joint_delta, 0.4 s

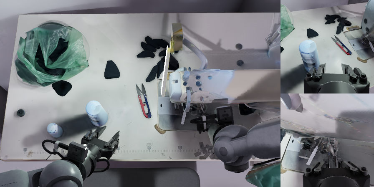R joints 31 45 -125 114 119 19 36, 396 -224 21, 47 8 -88, 16 -99 0, 21. L joints 39 -34 48 -126 -71 15 -51, 334 68 98, 61 -32 -73, -36 -93 10, 44. Camera 110 -16 1091, 32 0 -95, -1 -100 0

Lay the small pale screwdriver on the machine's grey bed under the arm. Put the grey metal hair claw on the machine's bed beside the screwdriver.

R500500501499503496498512 L512608504484537451581501
